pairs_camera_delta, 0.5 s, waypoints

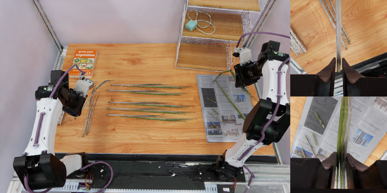R 430 -59 937, -22 11 97, 90 -36 24, 13. L -292 68 896, 16 19 97, 86 45 -23, 6. Camera 960, -2 -50 -86

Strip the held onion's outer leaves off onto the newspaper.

R: position x=+32 y=+73 z=+14 rotation rx=+4.9 ry=+5.9 rz=+1.0 grip=-3 | L: position x=-24 y=-9 z=+7 rotation rx=+2.3 ry=-9.9 rz=-17.0 grip=-2
